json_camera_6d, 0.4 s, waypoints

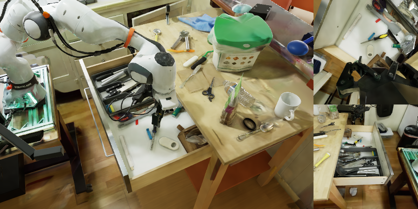R 25 67 1083, 0 65 76, 46 -67 58, 88. Camera 861, 0 -65 -76
{"arm": {"position": [0.025, 0.067, 1.083], "rotation": [-0.887, -0.352, 0.300, 0.462, -0.671, 0.579], "gripper": 0.088}}

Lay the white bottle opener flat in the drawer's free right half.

{"done": true}
